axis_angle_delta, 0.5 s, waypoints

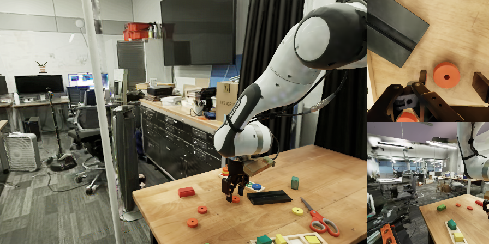R 574 -247 19, 3 0 -100, 5 100 0, 60. Camera 127 430 515, 72 -66 -24, -68 -73 -1

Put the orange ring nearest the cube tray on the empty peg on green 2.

position: 0.0 -0.1 -0.4; rotation: 0.26 0.96 0.03 0.2; gripper: 0.7
